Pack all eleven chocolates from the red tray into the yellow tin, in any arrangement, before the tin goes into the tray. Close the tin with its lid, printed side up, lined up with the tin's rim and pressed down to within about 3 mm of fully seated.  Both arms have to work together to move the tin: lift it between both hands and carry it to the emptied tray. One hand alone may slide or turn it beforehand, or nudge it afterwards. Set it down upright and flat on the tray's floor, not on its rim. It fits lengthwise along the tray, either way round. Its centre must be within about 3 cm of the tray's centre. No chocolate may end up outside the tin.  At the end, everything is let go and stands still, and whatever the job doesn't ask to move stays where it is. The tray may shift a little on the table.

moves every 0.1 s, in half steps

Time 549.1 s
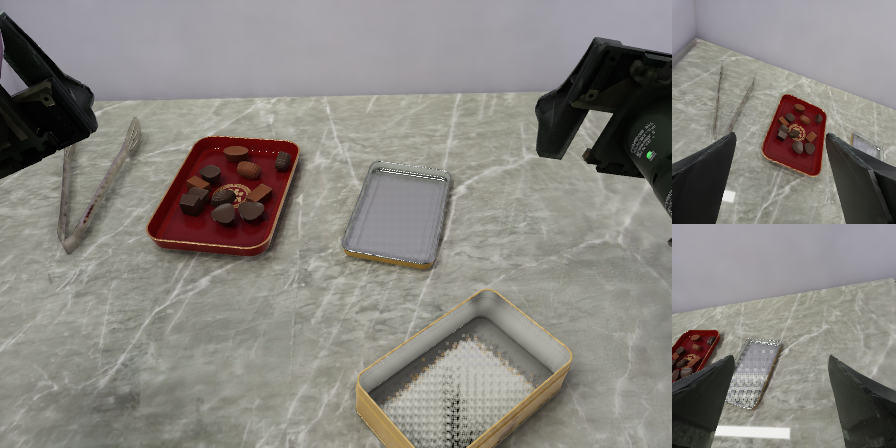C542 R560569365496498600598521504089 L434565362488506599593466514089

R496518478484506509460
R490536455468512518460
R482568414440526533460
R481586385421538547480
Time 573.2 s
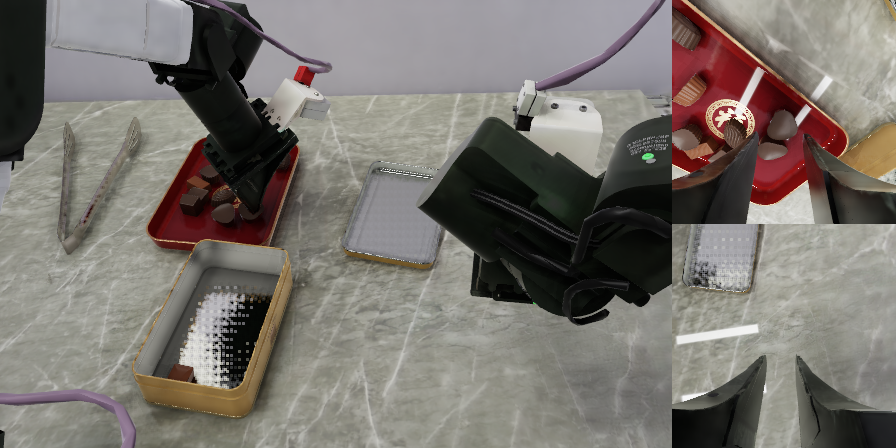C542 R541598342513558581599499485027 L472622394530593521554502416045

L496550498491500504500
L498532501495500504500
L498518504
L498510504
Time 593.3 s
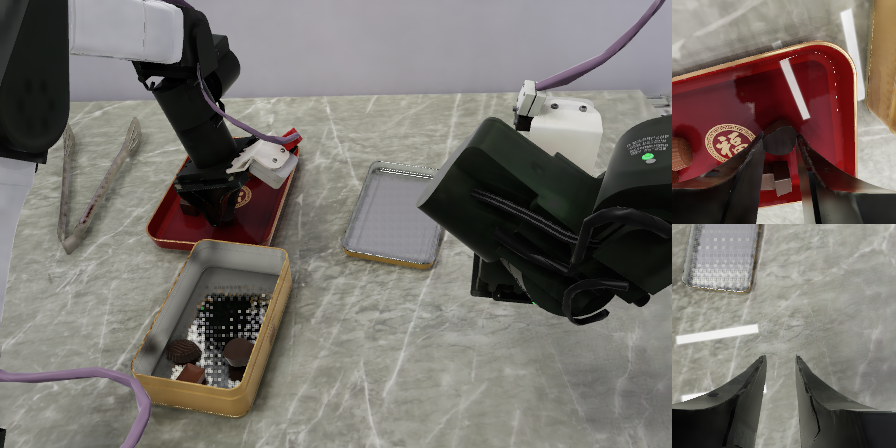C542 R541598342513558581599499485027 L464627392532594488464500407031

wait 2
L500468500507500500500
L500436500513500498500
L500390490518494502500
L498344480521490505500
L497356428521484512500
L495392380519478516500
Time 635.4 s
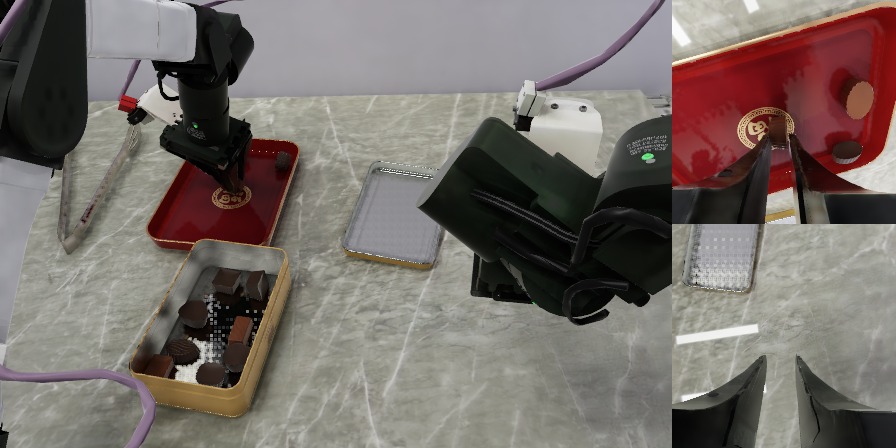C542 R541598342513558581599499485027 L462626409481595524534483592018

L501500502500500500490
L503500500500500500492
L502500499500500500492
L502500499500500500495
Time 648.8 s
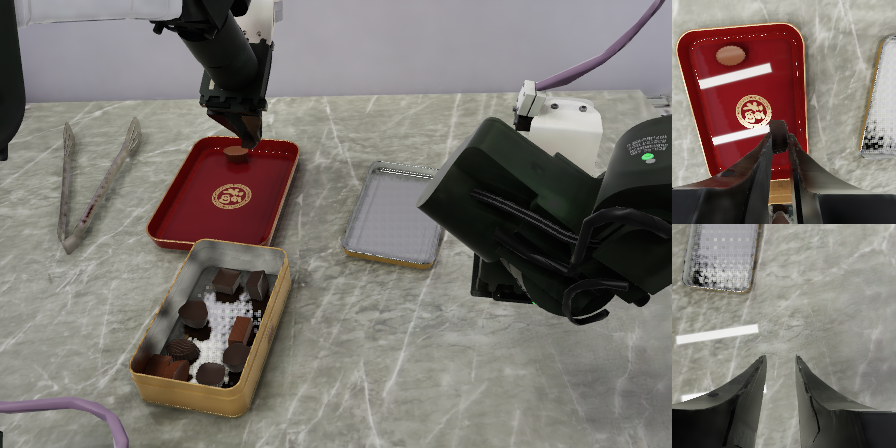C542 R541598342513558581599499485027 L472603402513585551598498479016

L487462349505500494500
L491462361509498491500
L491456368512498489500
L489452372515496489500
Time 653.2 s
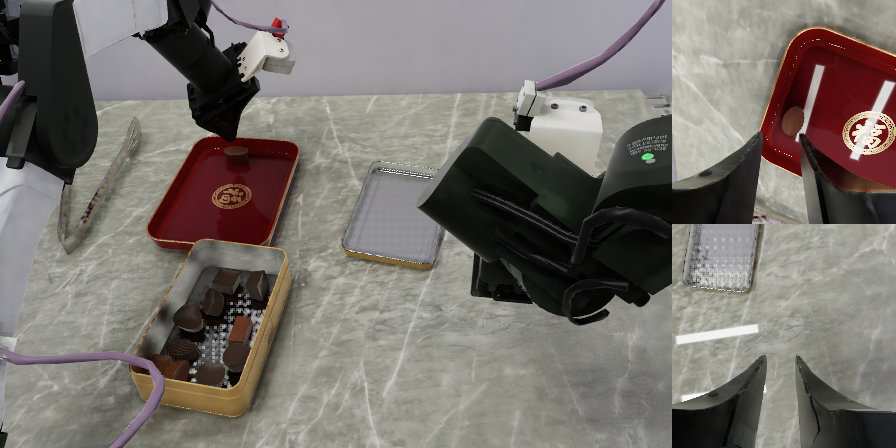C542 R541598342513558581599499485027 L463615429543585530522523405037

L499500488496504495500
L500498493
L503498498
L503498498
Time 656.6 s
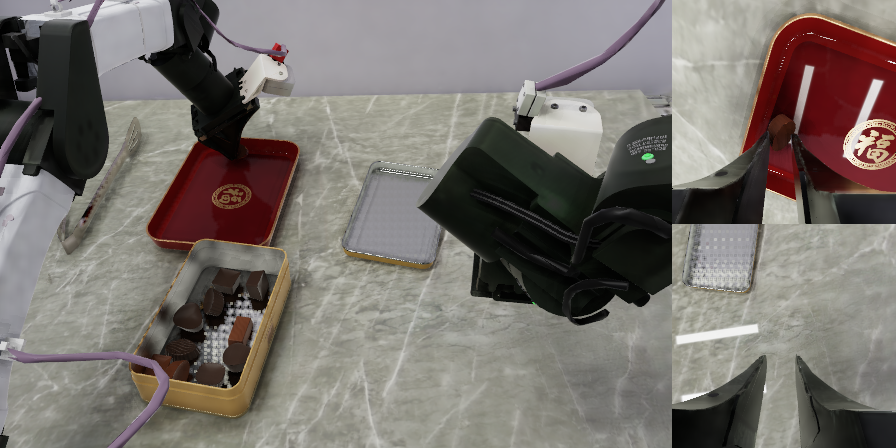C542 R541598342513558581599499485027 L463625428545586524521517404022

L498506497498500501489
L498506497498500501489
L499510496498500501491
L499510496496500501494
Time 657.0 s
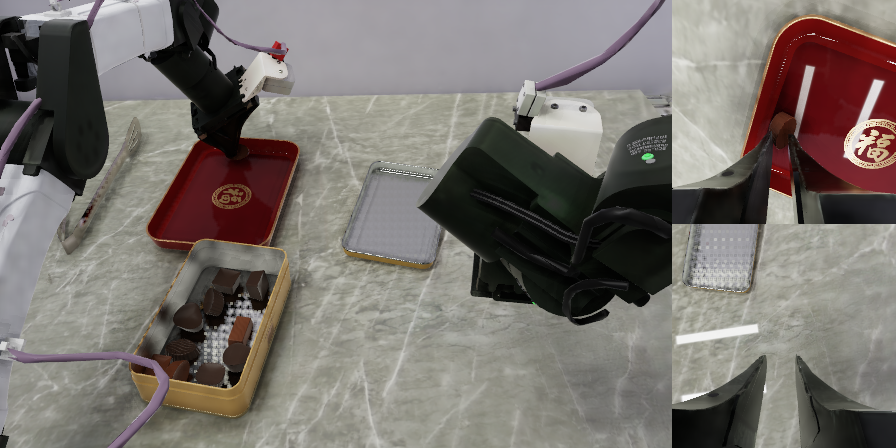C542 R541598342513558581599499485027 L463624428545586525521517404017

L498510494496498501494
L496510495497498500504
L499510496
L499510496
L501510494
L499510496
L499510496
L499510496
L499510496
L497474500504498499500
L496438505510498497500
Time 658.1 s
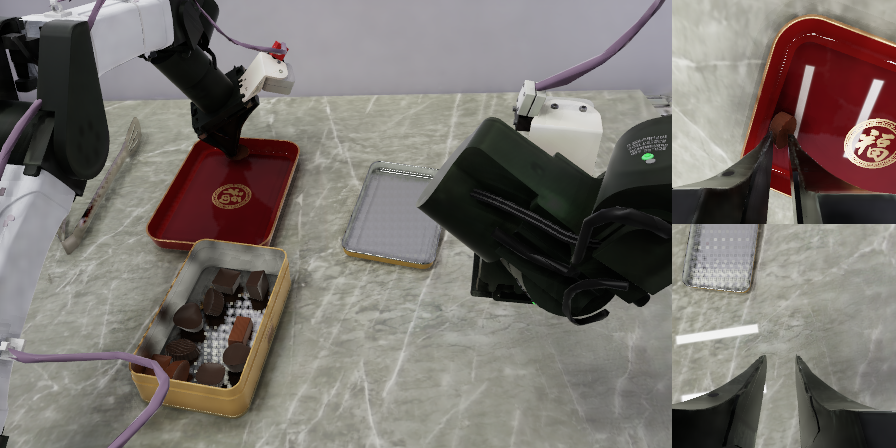C542 R541598342513558581599499485027 L463624428545586525521517404016

L495434489509498499500
L493428473504498499500
L495434462500500500500
L497438468502500499504
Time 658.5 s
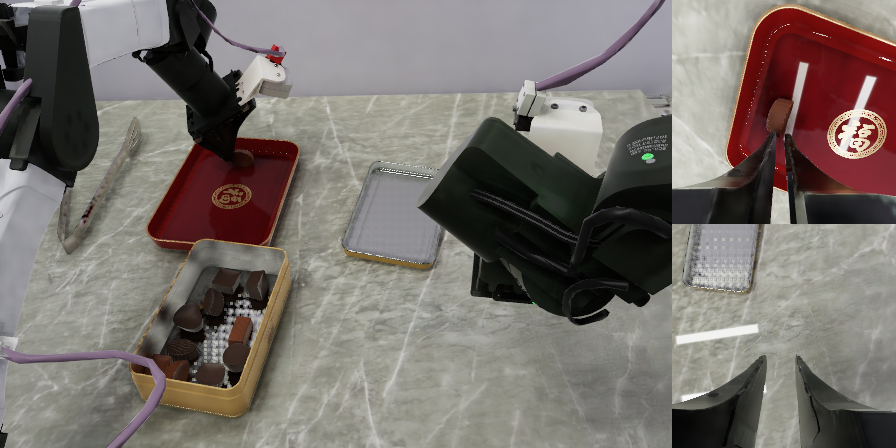C542 R541598342513558581599499485027 L462624424544587521521513403010

L500438483
L500438493509500499500
L502434506512500496504
L503434508513500498500
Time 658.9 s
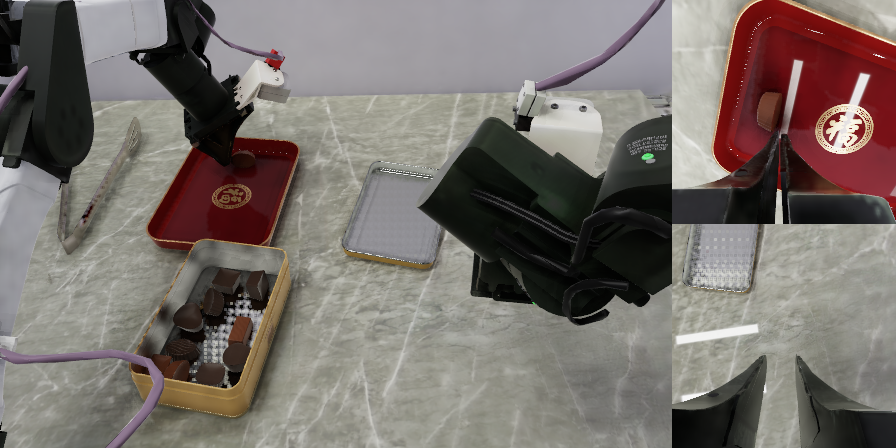C542 R541598342513558581599499485027 L461624421543588519521511403003

L504432509513500498500
L504434509513500498504
L501436509512500496500
L500448507510500497500
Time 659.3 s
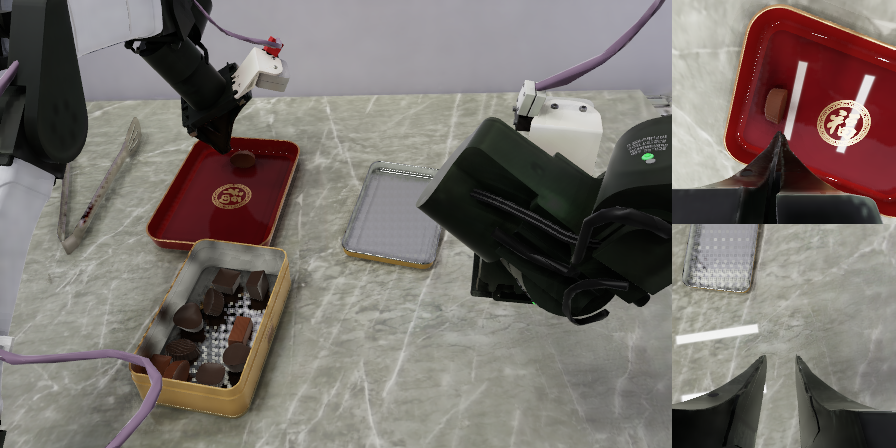C542 R541598342513558581599499485027 L461618422544587523521515403000

L501470504506500498500
L503494500
L502512499
L502516499
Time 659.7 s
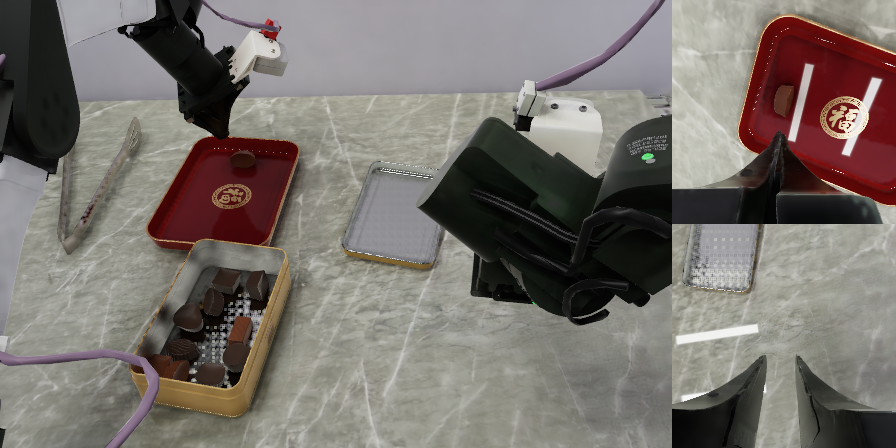C542 R541598342513558581599499485027 L461614422544586525521517404000

L502516499
L502516499
L502514499
L502514499
L500514500
L500514500
L500514500
L503510500
L503504500
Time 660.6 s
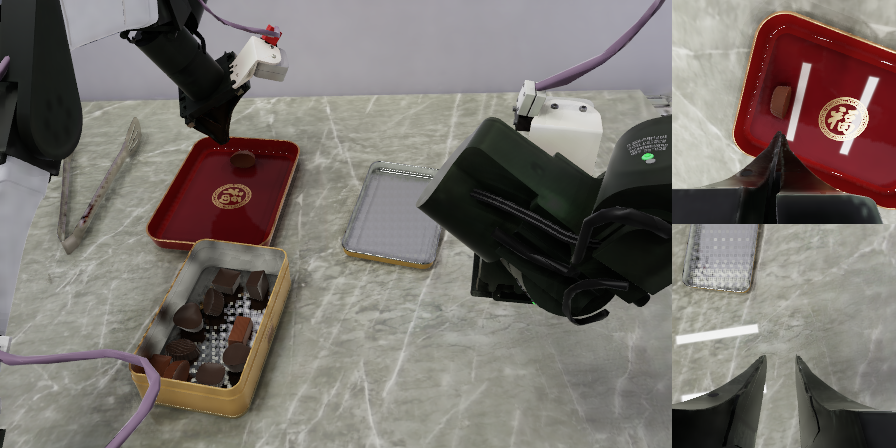C542 R541598342513558581599499485027 L461616422544587524521516403000

hold
L501496502
L501496502
L501496502
L509494506505510494534
L517492510511518487534
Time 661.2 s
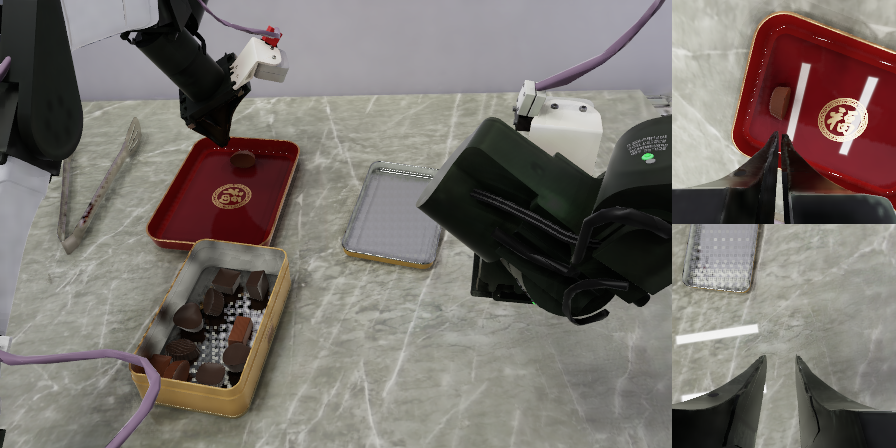C542 R541598342513558581599499485027 L462616422545586523520516403019

L526492516516530481528
L530492521521536478500
L523502518516530481500
L513512515511522487500
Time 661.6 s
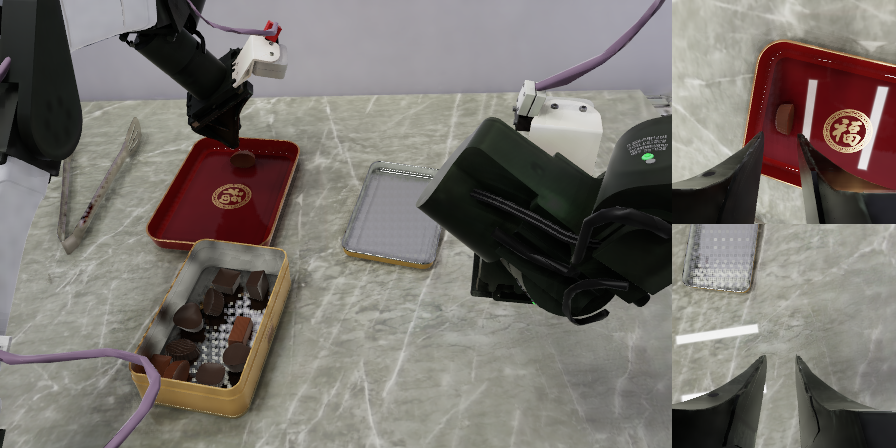C542 R541598342513558581599499485027 L466615423555580522510520402034

L505524511505514494500
L503528510502510496500
L501528512502508499500
L499530513502506499500
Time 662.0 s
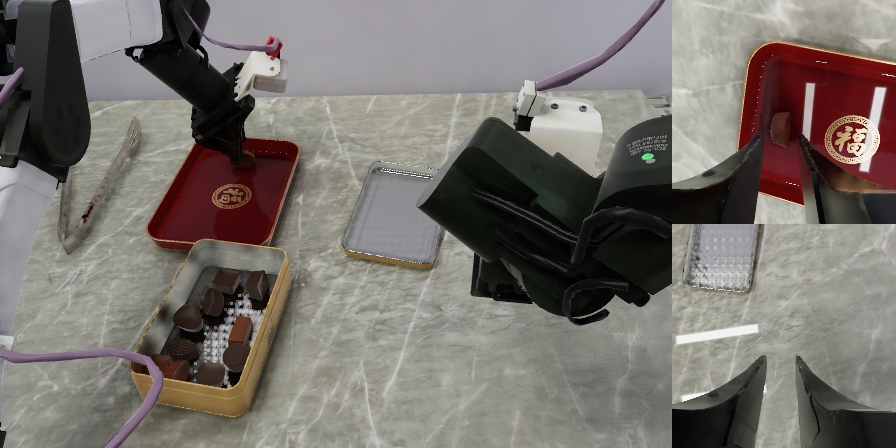C542 R541598342513558581599499485027 L466621424557580519507518402034

L500528510
L497526507499504498500
L499516508
L500510510
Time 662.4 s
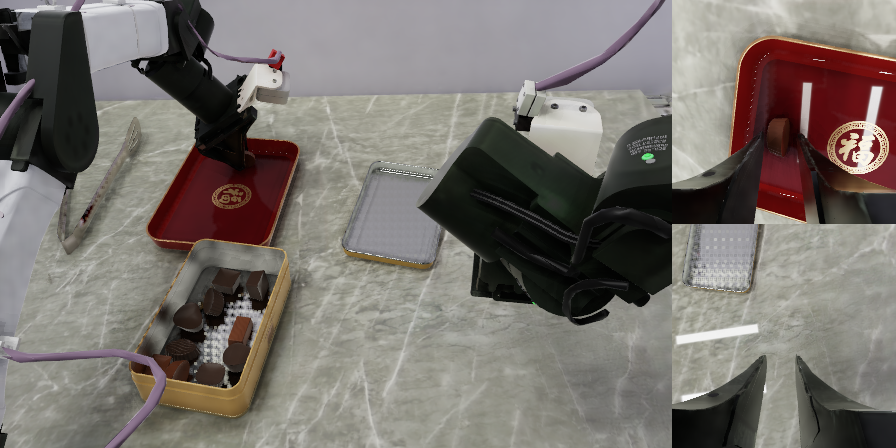C542 R541598342513558581599499485027 L466626424557581517507515401034

L497502507
L497496507504504499500
L499494508506504498500
L499494508506504498500
L499494508506504498494
L497494507504504499494
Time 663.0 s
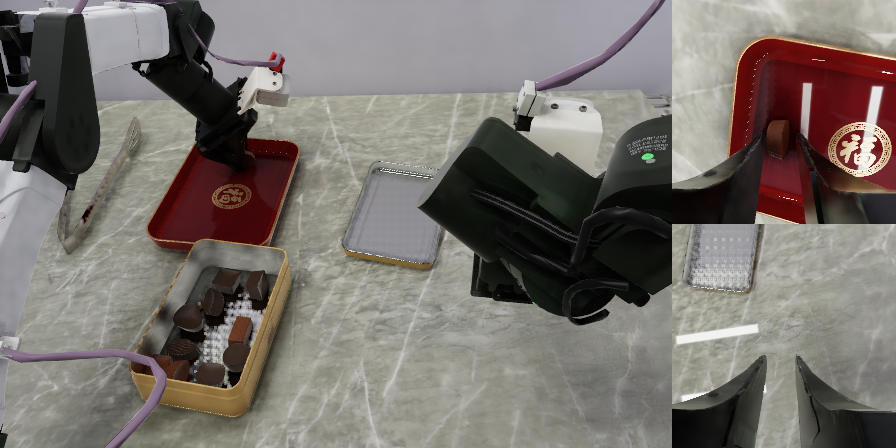C542 R541598342513558581599499485027 L467626424557580516506516401031

L496494505504502499489
L496496505502502499489
L498498501500500500489
L500500500500500500489
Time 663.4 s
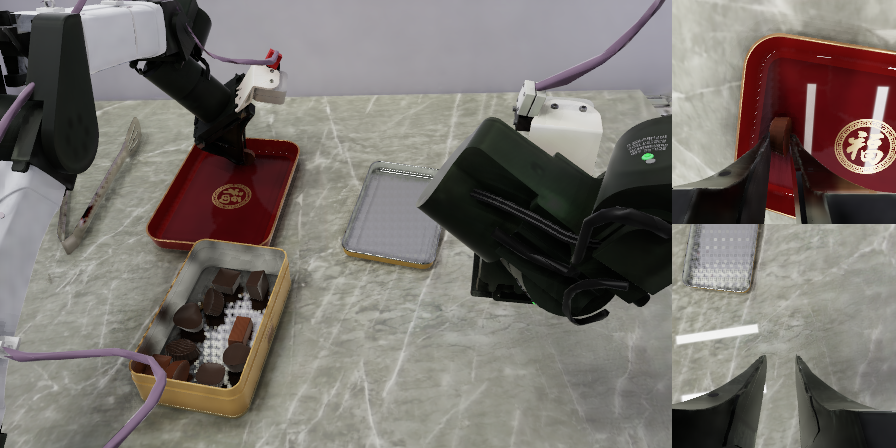C542 R541598342513558581599499485027 L466625425558580518505518402019

L501502494497500500490
L501504494497500500494
L501504494497500500494
L501504494498500501494
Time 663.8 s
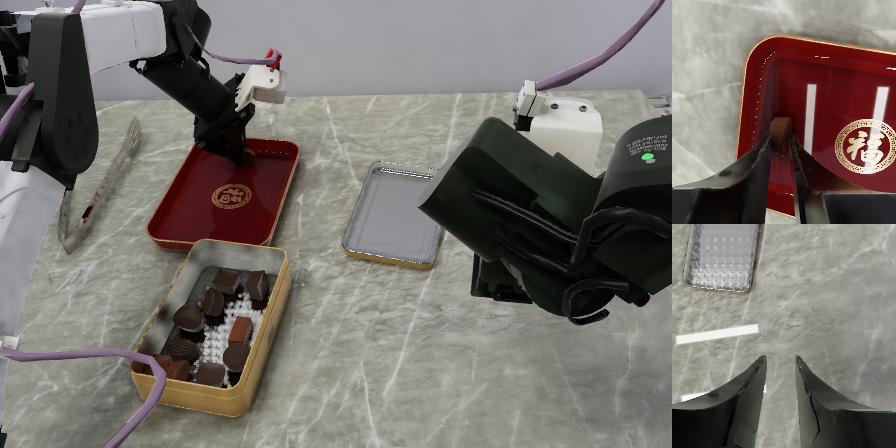C542 R541598342513558581599499485027 L466625425558580518505518402019

L501504494498500501504
L501504494
L501504494
L501504494
L501504494
L500500497
hold
L498458501504500499500
L500416503512500499500
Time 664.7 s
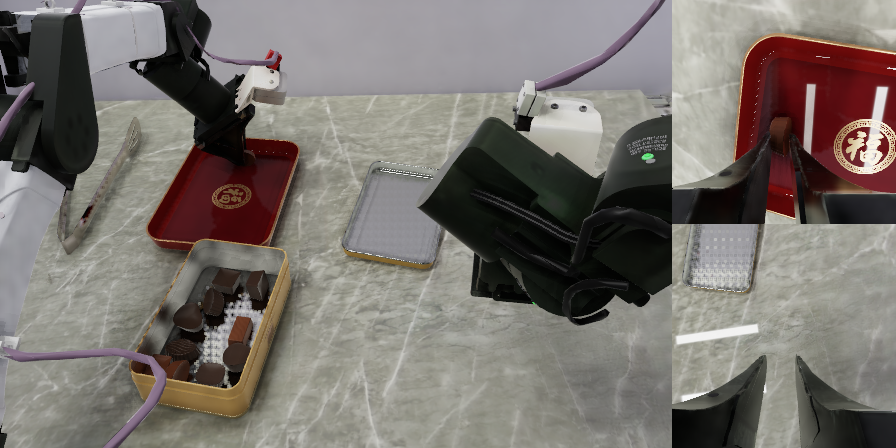C542 R541598342513558581599499485027 L466626425558580517505518402019

L501370492514504502500
L503324480516506506500
L510332436512512513500
L517356397507514520500
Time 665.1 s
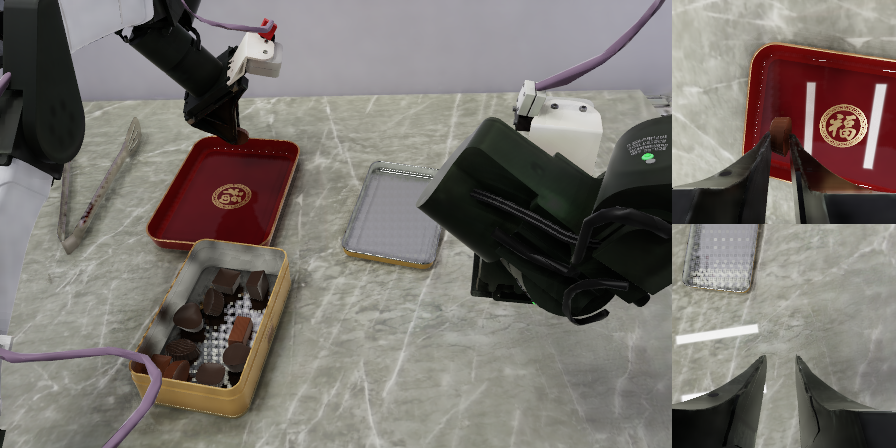C542 R541598342513558581599499485027 L466611420557581517503519402019

L524408352501516522500
L531452335498516524500
L527480342501514522500
L523486360507512520500
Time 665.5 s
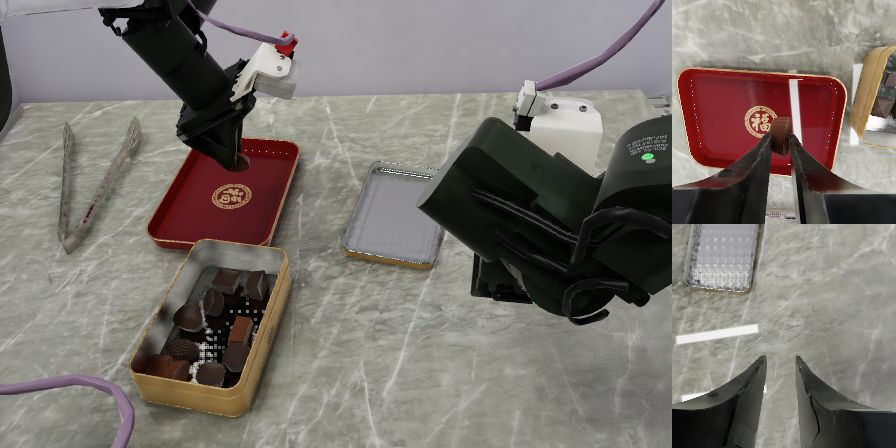C542 R541598342513558581599499485027 L471605391550587504491510401019

L521482372511510519500
L522476373513508518500
L525474371513506518500
L526478368508506519500
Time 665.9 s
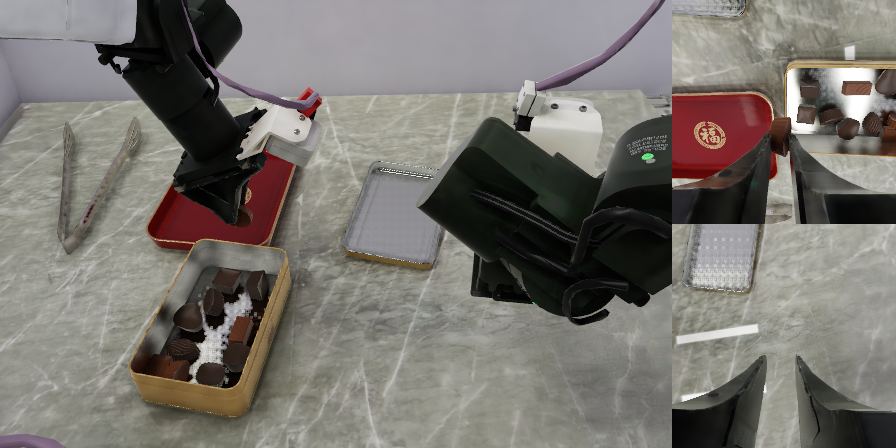C542 R541598342513558581599499485027 L475605366543590500481509402019

L522520393508502514500
L516560419507498513500
L505590469499492513500
L503596510495490514500
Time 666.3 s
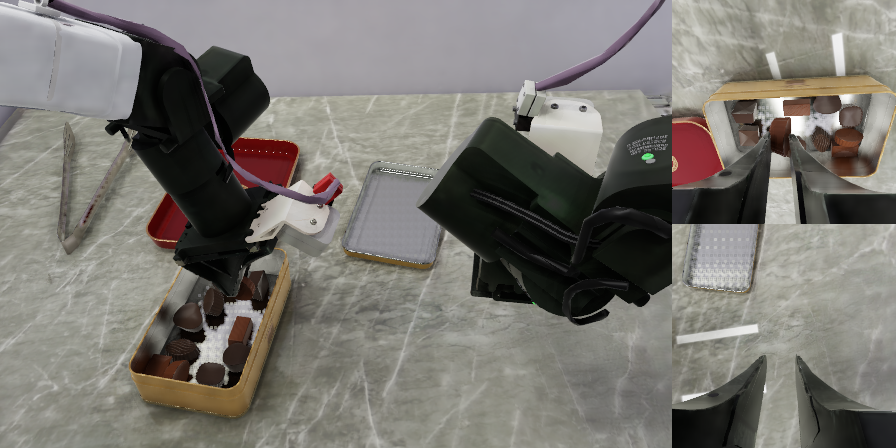C542 R541598342513558581599499485027 L476614349536593495477503403019

L508566539500490510500
L507550537500492507500
L507518527504494505500
L508500524506496501500
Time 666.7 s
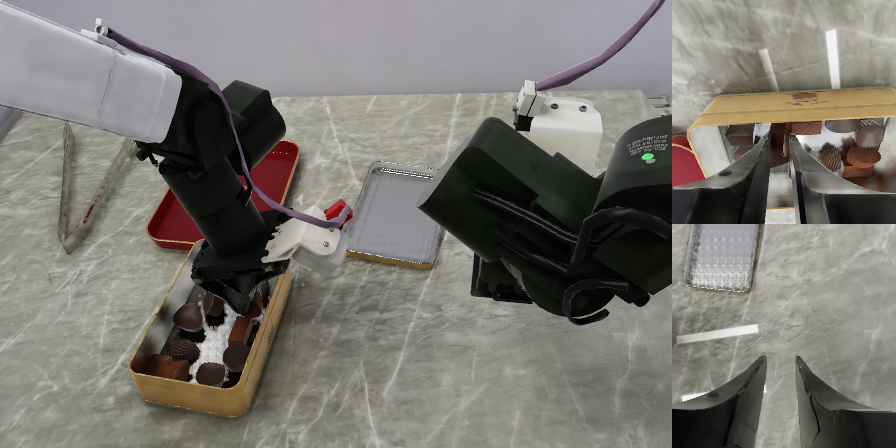C542 R541598342513558581599499485027 L477623351533594492478500403019

L507496520506496501514
L504496519506496501508
L504496519504496502506
L503496518504496502500
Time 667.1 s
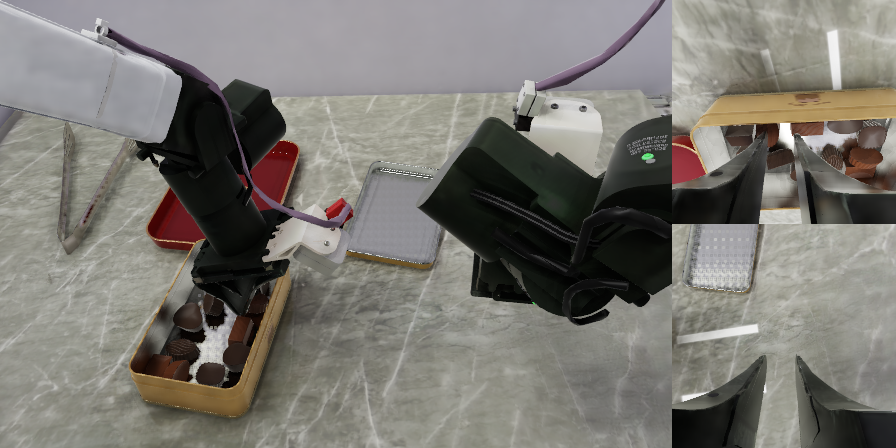C542 R541598342513558581599499485027 L477623351534594493478500402027

L503496518504496502500
L504496516
L504494516
L505470514511498495500
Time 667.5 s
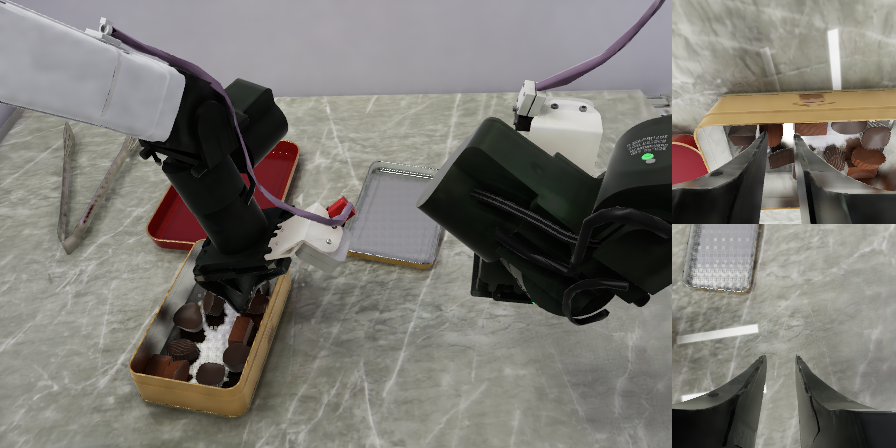C542 R541598342513558581599499485027 L477623352533594494479501402027

L506448508516498488500
L504414502524500482500
L502382499535500477500
R472500498501500502500 L480396500525464477500
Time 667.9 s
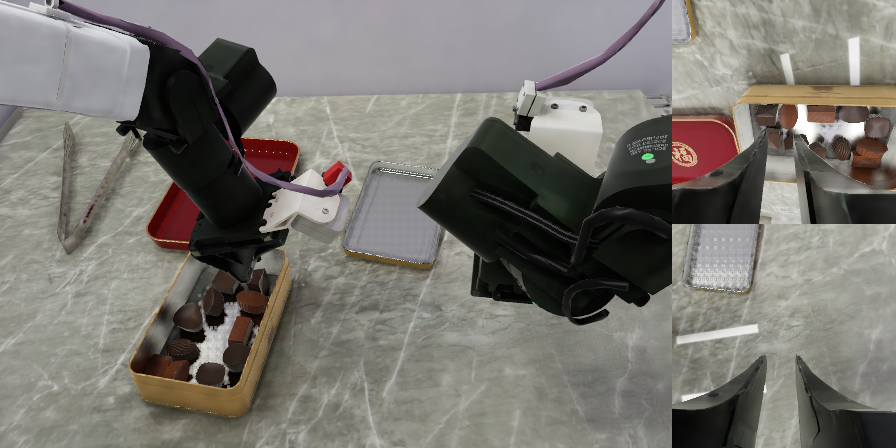C542 R541598342513558581599499485027 L479610355541591507481516403027

R445500495504500502500 L455432496508428480500
R392498494508502504500 L440482499490396483500
R353490495512506506500 L434510504482378481500
R333484497517510510500 L441518508483372480500
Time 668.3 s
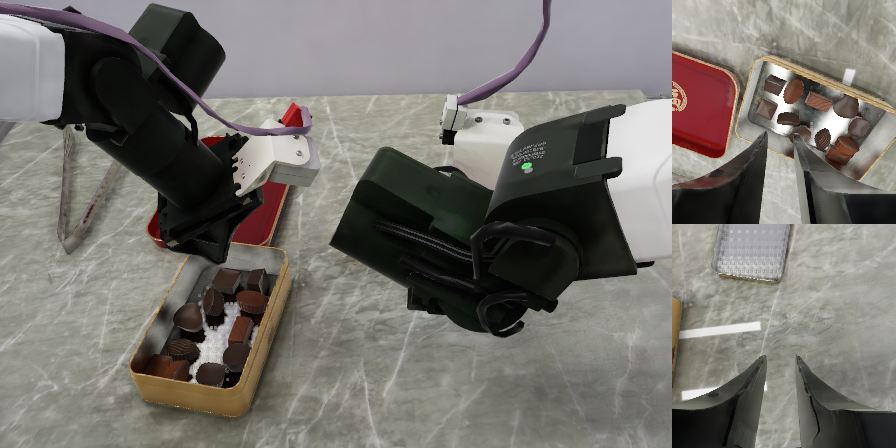C542 R524599340511558581599498488027 L471605354541588524526514404027

R333484497518514512500 L448512513488368477500
R343490495520516510500 L445510520492366476500
R349496496521516509500 L440512523494366475500
R369526496522514506500 L441518521495380479500
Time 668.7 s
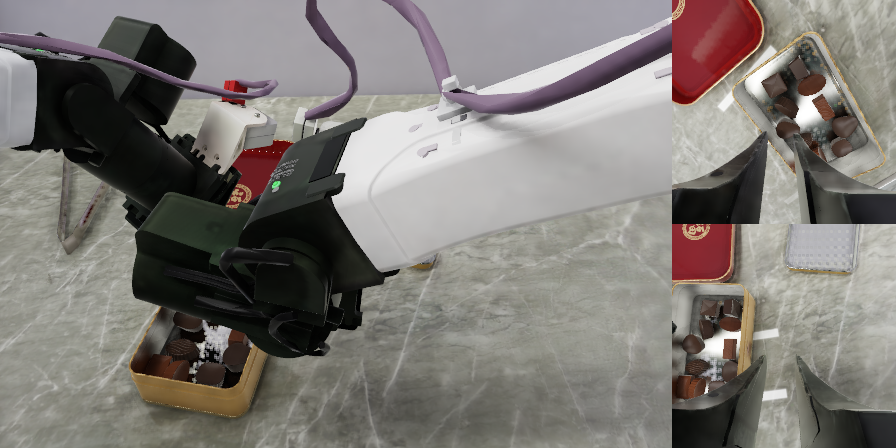C542 R494601339510553584599506485027 L464607356528587540577505436027

R388552495520512503500 L443520517496392484500
R427554498516510498500 L457518512498418487500
R451542501514510499500 L465518506499436491500
R480512502513508501500 L475514503501460494500
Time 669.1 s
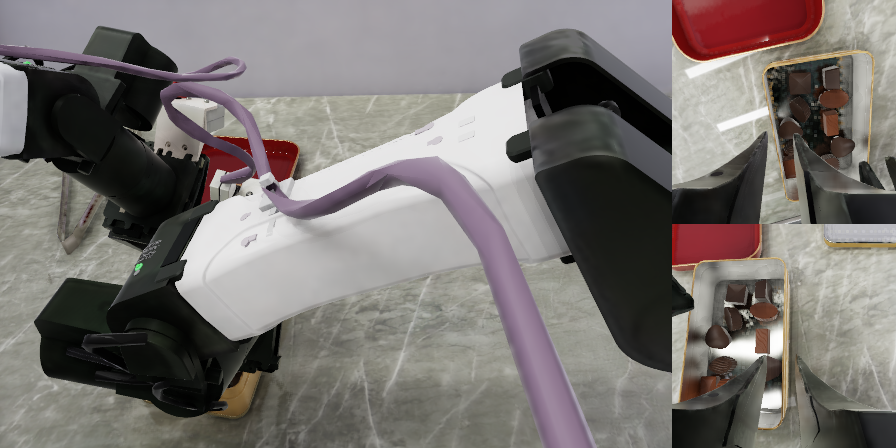C542 R481612338513550586598507481027 L458609358516588546596498470027

R492490503511506502500 L483510500500476497500
R500482503510502500500 L487508499502486499500
R501484502509500499500 L489508498503492500500
R503486500508500497500 L489508498504494502500
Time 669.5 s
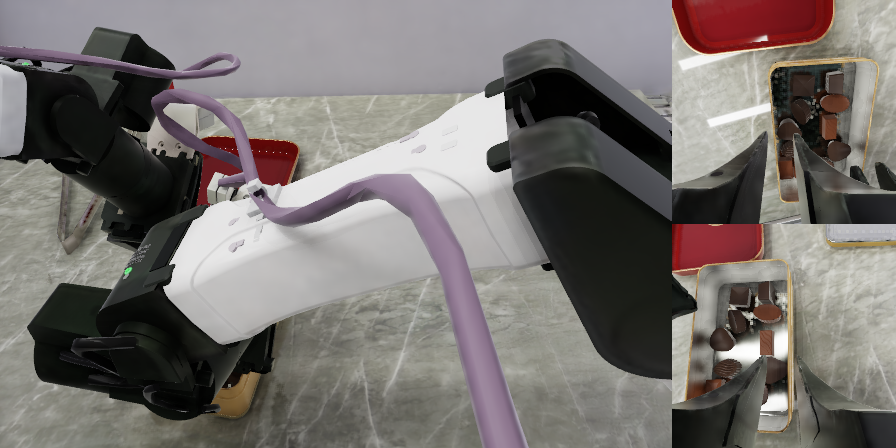C542 R480611339514548586597509479027 L458609358514587546597496477027

R503488500506500498500 L489508498
R502488499 L490506500
R500490500 L494500502
R500492500 L498494504
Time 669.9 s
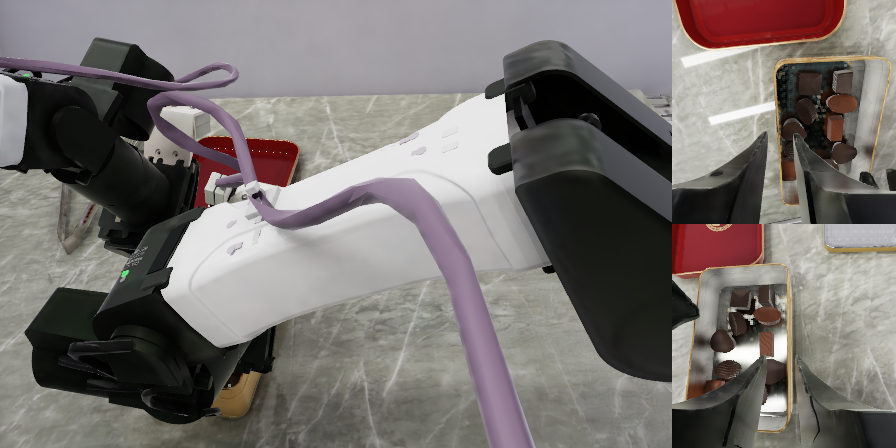C542 R480610338514546588598508480027 L456611357512587547598498479027

R500496500 L500494503
hold
hold
L500504497
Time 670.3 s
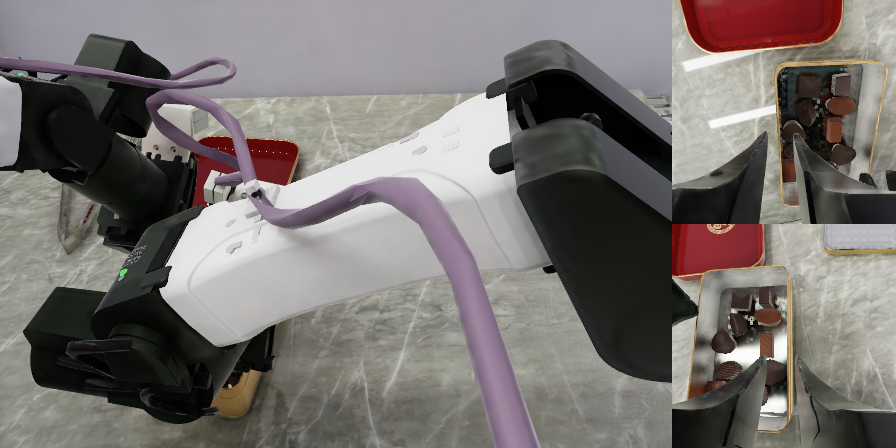C542 R480610339514546588598508480027 L456610358513586549598498479027

L500504497
hold
R503508493499500498500 L499510498494500502500
R507516485499500496500 L496518498490498503500
R505530486499500491500 L496534498485498506500
R506544491496500488500 L496546498480498507500
R505556496497500485500 L500546500480500507500
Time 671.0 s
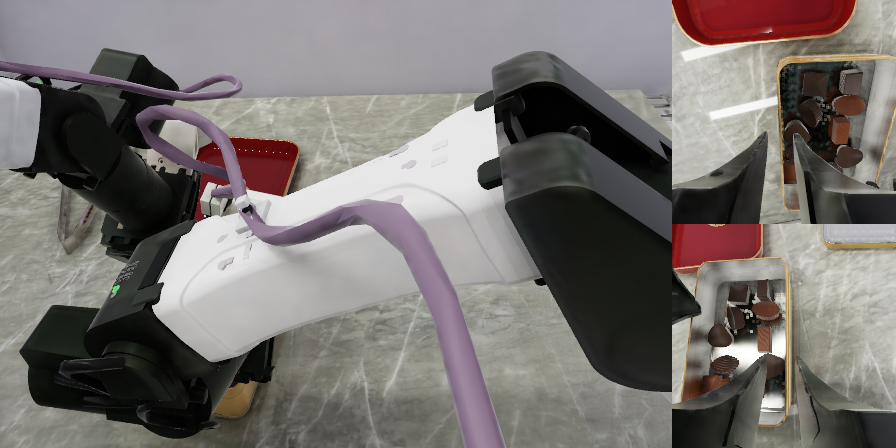C542 R480612337515546588598506480027 L456615357510590543598499480027

R506556501497500485500 L502540503482500506500
R506546501497500490500 L505526506488500504500
R504534502499500491500 L505516511491500501500
R501522502 L506502515
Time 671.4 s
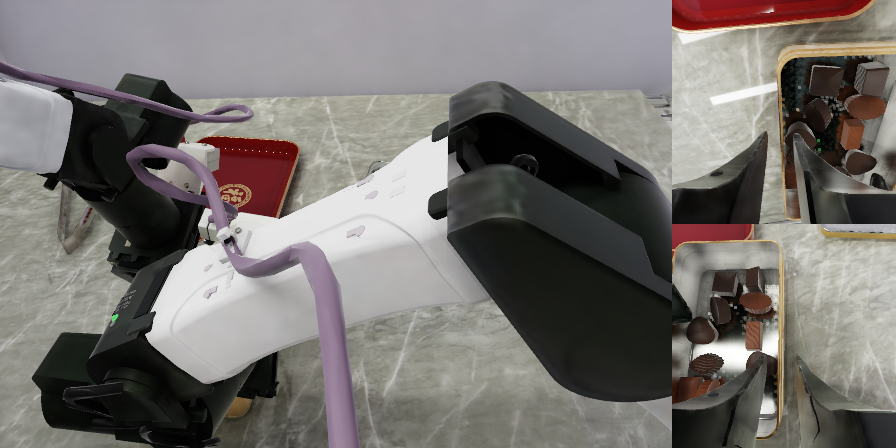C542 R481618337517546587598501480027 L455621355507593535598500480027

R500518503 L507494517
R500514503 L510490517
R500510503 L510490517
R500510503 L509490516
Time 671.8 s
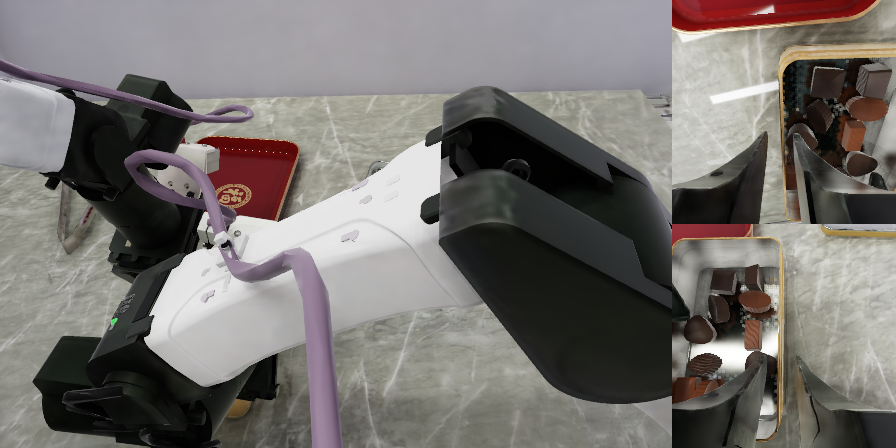C542 R481619337518546587598500480027 L455621356507593535598500480027

R501510502 L509490516
R501510502 L508492511
R501508502 L506496505
R500504503
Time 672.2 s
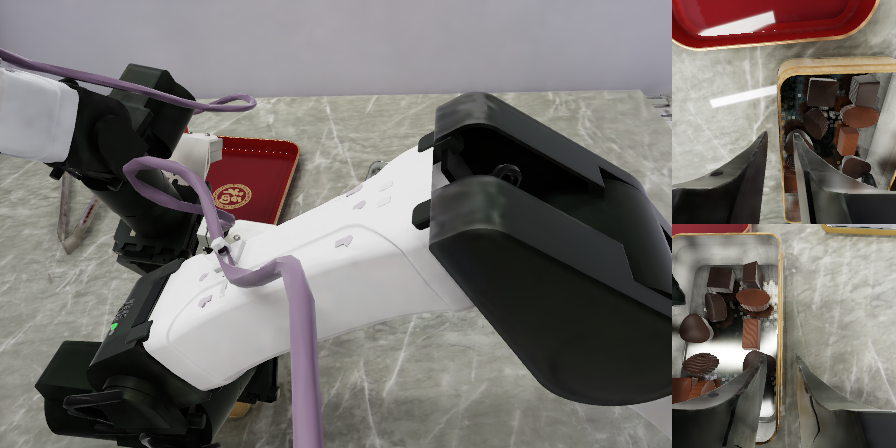C542 R481620337518545587598499480027 L456620358507593537598500480027

L501504494
L500502493
L499502496
hold
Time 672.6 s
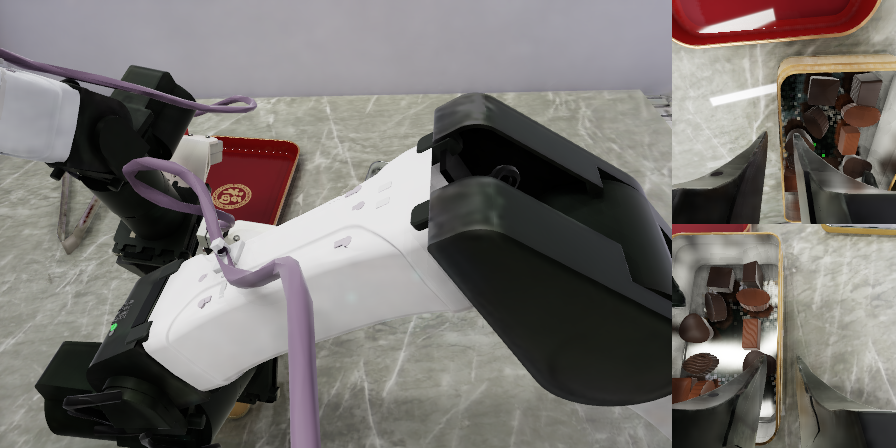C542 R481620337518545587598499480027 L456620358507593536598500480027

hold
hold
R499500498498500501474 L502500499500500500474
R499500498498500501474 L499500498500500500474
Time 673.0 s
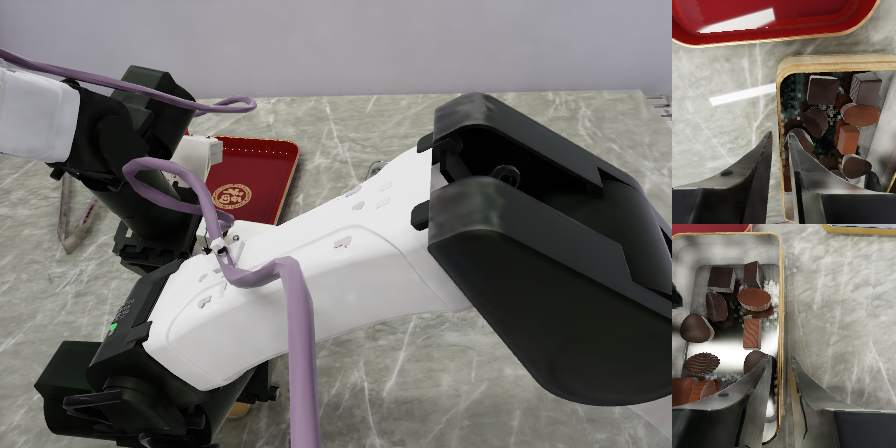C542 R481620337518545587598499480011 L456620358508593535598499480011

R500500500500500500484 L500500500500500500483
hold
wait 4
R500478500 L500480503
R500456500502502503497 L501458504
